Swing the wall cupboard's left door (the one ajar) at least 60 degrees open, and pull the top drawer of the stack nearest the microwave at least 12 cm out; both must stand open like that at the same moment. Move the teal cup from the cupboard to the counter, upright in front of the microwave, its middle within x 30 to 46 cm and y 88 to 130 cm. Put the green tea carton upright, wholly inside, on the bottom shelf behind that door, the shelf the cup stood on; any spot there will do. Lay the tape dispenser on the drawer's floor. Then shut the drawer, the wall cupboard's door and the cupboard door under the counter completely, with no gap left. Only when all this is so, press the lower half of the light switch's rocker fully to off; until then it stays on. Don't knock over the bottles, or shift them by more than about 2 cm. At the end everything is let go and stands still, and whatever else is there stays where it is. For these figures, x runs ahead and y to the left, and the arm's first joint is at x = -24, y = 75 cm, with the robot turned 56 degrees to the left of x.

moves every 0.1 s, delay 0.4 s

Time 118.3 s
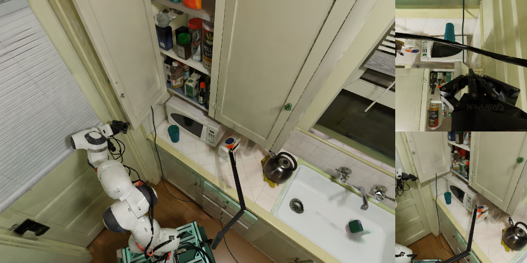C554 R398751448556545570422500562000e435710307

R571494471503507499500
R575495475501504500500
R577496478500502500500
R578496485497499503500
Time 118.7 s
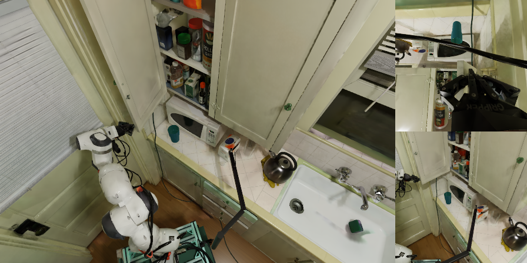C554 R410750443560545566426501567000e437708301

R577497490495497505500
R574498498493496507500
R571498504492495508500
R567500511490495509500
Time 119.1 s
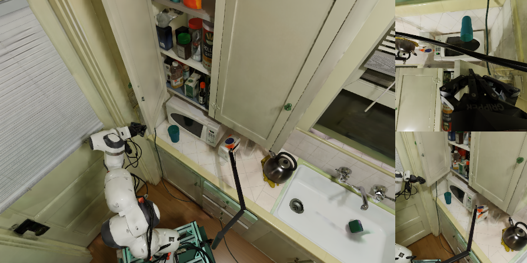C554 R429750441562546564428500569000e440707292

R563501516490494509500
R559499523489494508500
R556500530489494508500
R553501534489494508500
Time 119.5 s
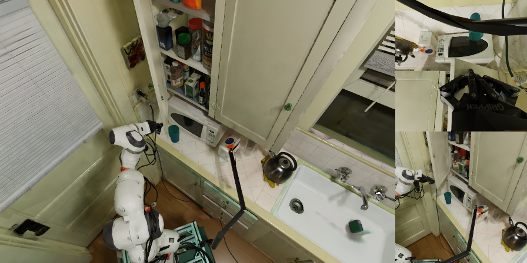C554 R451749444555556562425500566000e443706288

R551501536489494508500
R549501537489494507500
R548501537489495506500
R544502536489496505500
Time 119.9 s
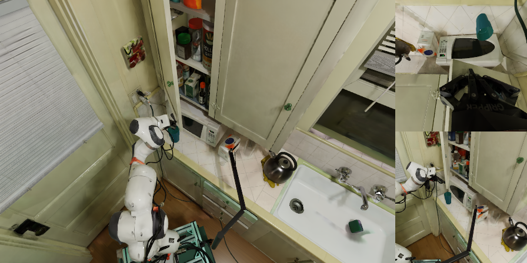C554 R470749449545568558421500561000e447707293

R541502534489496505500
R537502533490496504500
R534501533491496504500
R530500530493496502500
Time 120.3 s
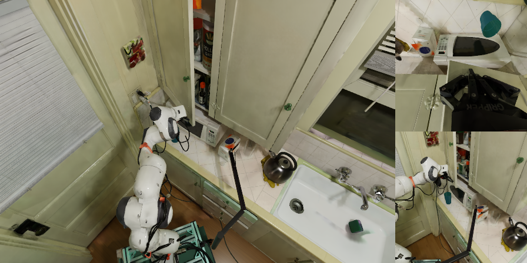C554 R486749459535576555417498555000e451708305

R526499528494496501500
R518499521495498501500
R511499514496499501500
R505499509496500501500
